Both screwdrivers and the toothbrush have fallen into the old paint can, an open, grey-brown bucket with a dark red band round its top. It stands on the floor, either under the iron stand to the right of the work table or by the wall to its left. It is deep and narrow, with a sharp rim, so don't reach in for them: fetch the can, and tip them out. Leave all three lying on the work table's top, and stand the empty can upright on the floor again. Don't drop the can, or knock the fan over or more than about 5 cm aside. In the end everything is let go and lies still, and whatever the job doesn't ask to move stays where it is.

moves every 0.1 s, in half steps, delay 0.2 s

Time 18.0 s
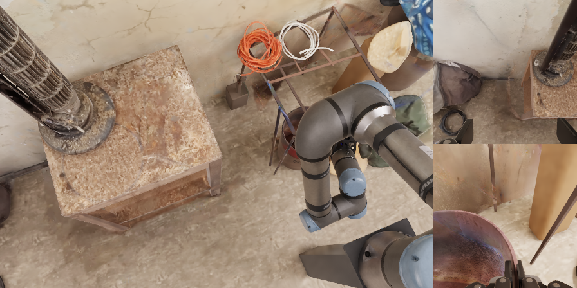C575 R605862366502566575600500498008 L380637259481588543592501539087

R498502499500500500533
R498498499500500500524
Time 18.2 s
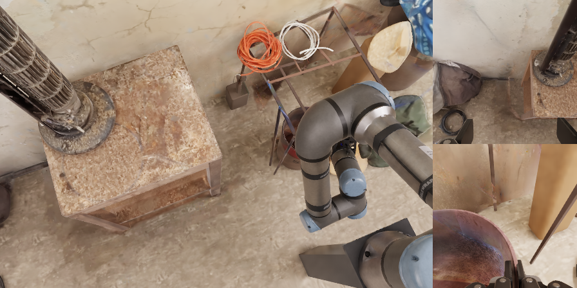C575 R605863366502566575600500498012 L380637259481588543592501539087

R500498500500500500509
hold
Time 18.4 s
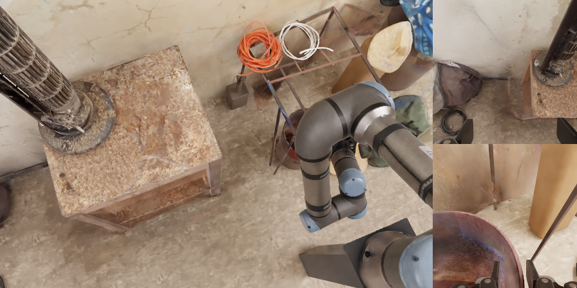C575 R605863366502566575600500498036 L380637259481588543592501539087

hold
hold
